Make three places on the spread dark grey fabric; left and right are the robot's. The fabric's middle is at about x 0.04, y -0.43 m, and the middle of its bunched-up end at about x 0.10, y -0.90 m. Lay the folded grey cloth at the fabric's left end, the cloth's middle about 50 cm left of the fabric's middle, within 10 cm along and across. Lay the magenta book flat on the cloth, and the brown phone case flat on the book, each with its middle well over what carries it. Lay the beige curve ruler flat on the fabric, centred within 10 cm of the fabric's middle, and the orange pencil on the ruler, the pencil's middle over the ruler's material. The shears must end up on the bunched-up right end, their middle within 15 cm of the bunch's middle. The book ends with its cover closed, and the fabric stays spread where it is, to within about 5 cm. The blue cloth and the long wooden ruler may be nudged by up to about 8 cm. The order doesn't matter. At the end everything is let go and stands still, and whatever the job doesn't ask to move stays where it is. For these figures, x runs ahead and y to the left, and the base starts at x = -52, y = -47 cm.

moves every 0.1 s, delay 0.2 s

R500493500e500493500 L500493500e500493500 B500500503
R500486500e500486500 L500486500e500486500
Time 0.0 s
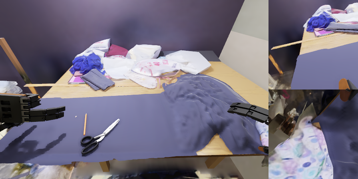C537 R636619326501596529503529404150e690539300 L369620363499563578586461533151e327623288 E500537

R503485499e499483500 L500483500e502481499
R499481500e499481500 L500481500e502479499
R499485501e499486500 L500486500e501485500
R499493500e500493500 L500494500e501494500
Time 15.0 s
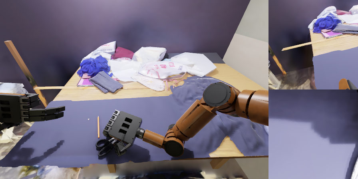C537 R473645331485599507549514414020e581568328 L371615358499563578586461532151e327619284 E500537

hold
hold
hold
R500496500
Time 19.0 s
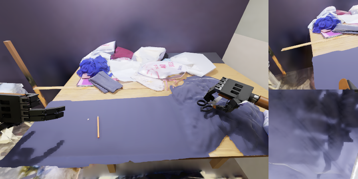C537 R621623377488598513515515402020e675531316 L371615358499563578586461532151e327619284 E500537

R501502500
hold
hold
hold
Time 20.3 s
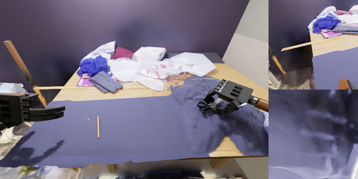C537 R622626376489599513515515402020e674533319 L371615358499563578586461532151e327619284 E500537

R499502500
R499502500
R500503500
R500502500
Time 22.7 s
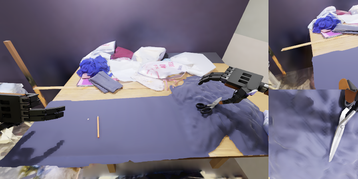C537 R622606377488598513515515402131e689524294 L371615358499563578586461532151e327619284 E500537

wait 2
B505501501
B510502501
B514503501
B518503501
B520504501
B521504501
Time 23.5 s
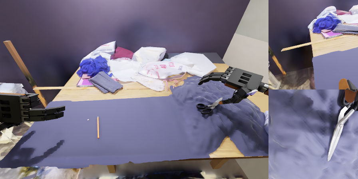C537 R622606377488598514515515402130e689524295 L371615359499563578586461532151e327619285 E500537

B521504501
B521504501
B521504501
B521504501
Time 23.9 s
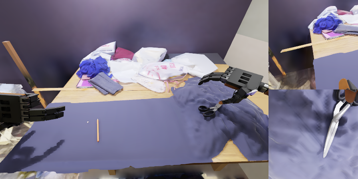C537 R621610384488598513516515403130e688528303 L369620362498563578586461533151e327624287 E500537

B521504501
B521504501
B521504501
B521504501
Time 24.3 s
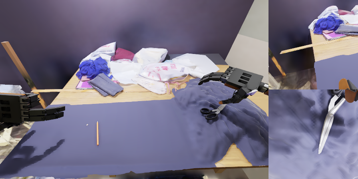C536 R623607384488598513515515402130e690525302 L372616365499563578586461532151e329620290 E500537

B521504501
B521504501
B520504501
B520504501
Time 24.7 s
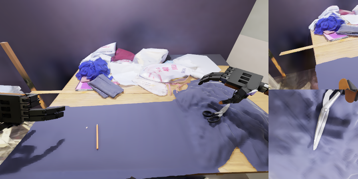C536 R623607387488598513517515403130e692525306 L373616362497563578585461534151e331620287 E500537

B520504501
B521504501
B521504501
B521504501
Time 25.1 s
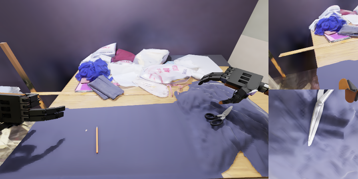C537 R621608385489598514514515402130e686526302 L369617368500563578587461531151e325622295 E500537

B521504501
B521504501
B521504500
B521504500
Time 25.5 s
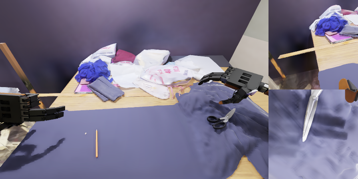C537 R622610385488598513516515403130e690528304 L371620363498563578586461533151e328624288 E500537

B521504501
B521504501
B521504501
B521504501
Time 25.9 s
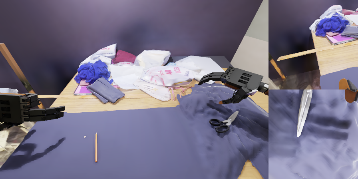C536 R621607381488598513516515402130e689525299 L370617360499563578586461533151e327621286 E500537

B521504501
B521504501
B521504501
B521504501
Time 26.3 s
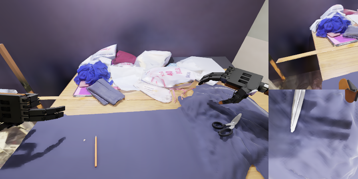C537 R624614383488598513516515402130e692531301 L373623362499563578586461533151e331627287 E500537

B521504501
B521504501
B521504501
B521504501
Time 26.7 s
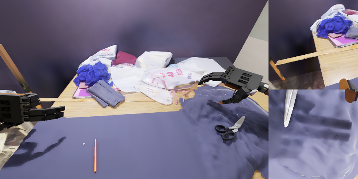C537 R621608381488598513515515402130e688525299 L370617362499563578586461533151e327621287 E500537

B521504500
B520504500
B520504501
B520504501
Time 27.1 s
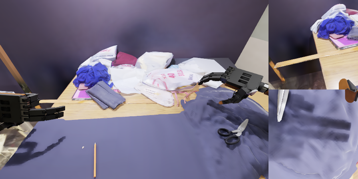C537 R623609383488598513516515402130e691527302 L372618362498563578586461533151e330622287 E500537

B516503501
B511503500
B507502500
hold
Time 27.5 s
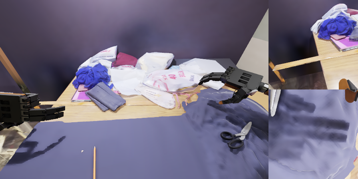C537 R622609377488598514515515402130e689527295 L371619359499563578586461532151e327623285 E500537

hold
hold
hold
hold
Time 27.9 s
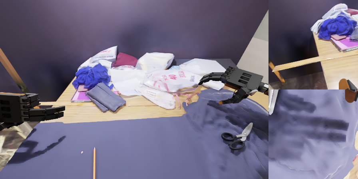C537 R622609382488598513515515402130e689527300 L371618362499563578586461533151e328622288 E500537

L502500501e501500501
L507499505498500498500e502499504
L513497510496499497500e503498508
L519496514495499496500e504498511
L526495517494500495500e506497515
L531493520492500494500e507495518
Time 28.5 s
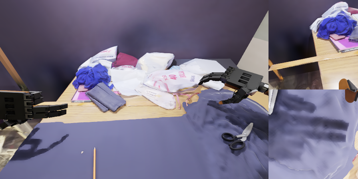C537 R622609382488598513515515402130e689527300 L375618365500566575584459535151e329622290 E500537

L536492522490499493500e507494520
L540492522489499494500e508493521
L543492521488499495500e508491523
L545491521487499495500e508488523
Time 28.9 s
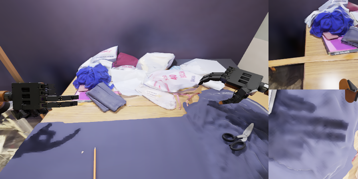C537 R622609382488598513515515402130e689527300 L391615375507577563579457543151e332619299 E500537

L546491519486498495500e508486524
L545492517485497497500e508485523
L544494516485497498500e507482524
L543495515486497499500e505479523
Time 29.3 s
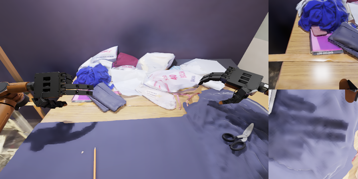C537 R622609382488598513515515402130e689527300 L408612383510587548575462554151e335615308 E500537

L540496513486496500500e504478521
L535498512487495501500e503477519
L530500511488494502500e502476517
L525501511488492503500e501476515
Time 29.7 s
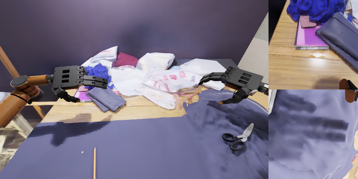C537 R622609382488598513515515402130e689527300 L428611390509596525570476568151e337605318 E500537

L520503511490492503500e500476514
L515504511491492503500e499476512
L511504511492491503500e498476510
L506504512494491503500e497478508
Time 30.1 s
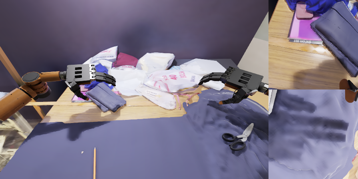C537 R622609382488598513515515402130e689527300 L436612394504599510562490578151e337596323 E500537

L502504511495492503500e498480506
L500503510496492503500e498482505
L498503509497493502500e497485503
L497502508498494501500e498488502
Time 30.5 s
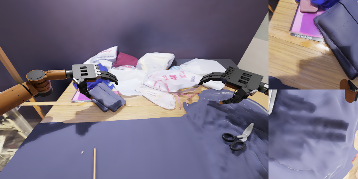C537 R622609382488598513515515402130e689527300 L439614399499600500551500586151e336587326 E500537

L498502506498496501500e498491502
L499501503e500495501
Le499498500
hold
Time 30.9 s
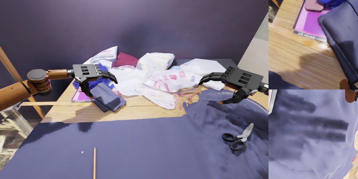C537 R622609382488598513515515402130e689527300 L438615402497600497545504589151e335583327 E500537

hold
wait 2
L499507507500499500482
L497514514500499500482
L498516515
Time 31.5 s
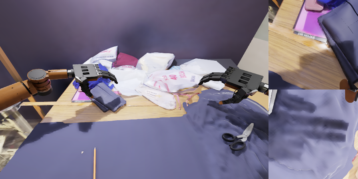C537 R622609382488598513515515402130e689527300 L438616403497600497544504589142e336583328 E500537

L499516515
L499517515500500500483
L498518514500500500484
L499518513
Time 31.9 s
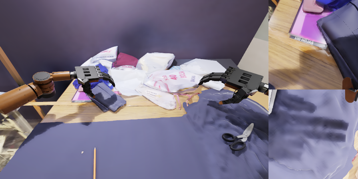C537 R622609382488598513515515402130e689527300 L436623410496600498544504590126e341588329 E500537

L499517513
L499518510
L500519506
L501520503
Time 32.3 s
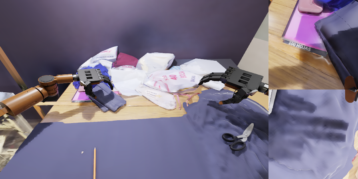C537 R622609382488598513515515402130e689527300 L435631416496600498544504590117e348592330 E500537

L501519501
L500510500
L500502499
L500500500
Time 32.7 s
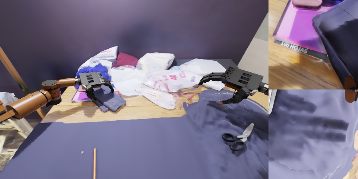C537 R622609382488598513515515402130e689527300 L435638417496600498544504590117e352596329 E500537

hold
hold
hold
hold
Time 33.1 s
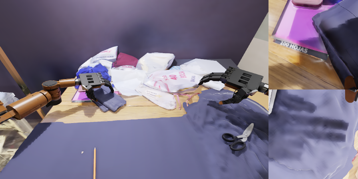C537 R622609382488598513515515402130e689527300 L435639417496600497544504590117e352596329 E500537

L500501500
L501502500
L501502500
L500502500
L500502500
L500502500
L500503500
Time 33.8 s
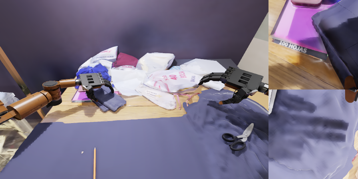C537 R622609382488598513515515402130e689527300 L435640417496600497544504590117e353597329 E500537

L500503500
L500502500
L500502500
L500502500
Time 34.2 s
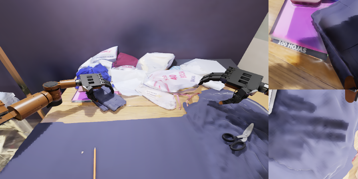C537 R622609382488598513515515402130e689527300 L435640417496600497544504590117e353597329 E500537

L500502499
L500503499
L500503500
L500502500
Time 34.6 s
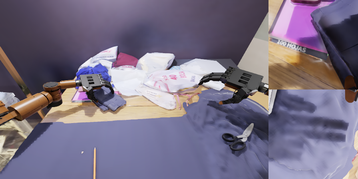C537 R622609382488598513515515402130e689527300 L435641417496600497544504590117e353598329 E500537

L500502500
L500503500
L500500500
L500500500
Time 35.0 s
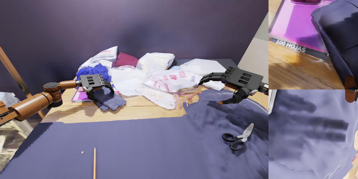C537 R622609382488598513515515402130e689527300 L436642417497600497544504590117e354598329 E500537

hold
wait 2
L504501503502501499490
L509501505503501498490
L512501504503500497490
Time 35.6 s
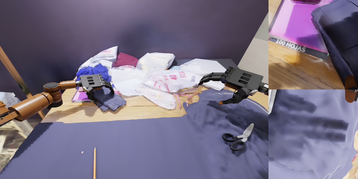C537 R622609382488598513515515402130e689527300 L436642417497600498544503590112e354599329 E500537

L512501504504500497491
L512501503504500497490
L513501503504500497491
L513502503504500498490
